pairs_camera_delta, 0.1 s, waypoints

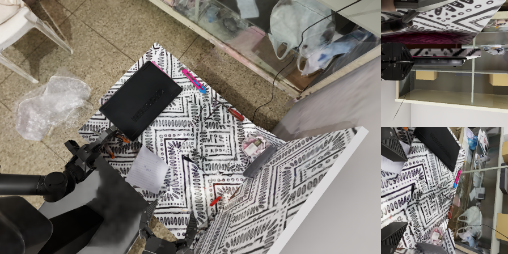R -47 240 614, 24 -63 74, 95 30 -5, 108. L -342 10 863, 69 -71 13, 0 -18 -98, 0. Camera 861, 0 -19 -98

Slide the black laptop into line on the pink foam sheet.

L: position x=+9 y=-11 z=+1 rotation rx=-0.1 ry=-0.3 rz=+0.1
